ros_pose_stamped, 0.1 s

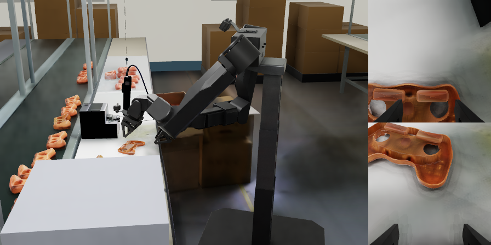R 507 62 29, 78 22 -59, 27 -96 0, 55. L 638 104 64, 41 -1 -91, -4 -100 -1, 46. Base. Camera -126 1826 797, 26 -90 -34, -96 -27 0
right_pose: {position: {x: 0.5071, y: 0.0616, z: 0.0294}, orientation: {x: -0.883, y: -0.121, z: -0.450, w: 0.061}}
right_gripper: {position: 0.0551}
left_pose: {position: {x: 0.6378, y: 0.1042, z: 0.0637}, orientation: {x: 0.978, y: -0.022, z: 0.207, w: 0.000}}
left_gripper: {position: 0.0456}
base: {forward: 0.0000, left: 0.0000, turn_left: 0.000}

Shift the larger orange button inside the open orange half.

right_pose: {position: {x: 0.5072, y: 0.0617, z: 0.0295}, orientation: {x: -0.883, y: -0.121, z: -0.450, w: 0.062}}
right_gripper: {position: 0.0561}
left_pose: {position: {x: 0.6374, y: 0.1020, z: 0.0632}, orientation: {x: 0.978, y: -0.023, z: 0.207, w: 0.001}}
left_gripper: {position: 0.0466}
